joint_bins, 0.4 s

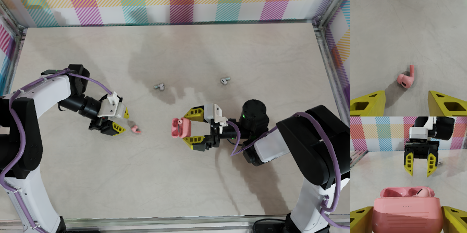R joints 20 113 31 73 -65 -7, 286 -37 104, 8 99 -7, 100 -8 -1, 60. L joints -5 120 78 -57 49 101, 336 152 47, -16 -74 -65, -98 20 1, 40. Camera -6 2 812, 42 -1 -91, -3 -100 -1

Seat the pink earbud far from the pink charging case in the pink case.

128 128 128 128 128 128 54 126 126 122 140 128 120 111
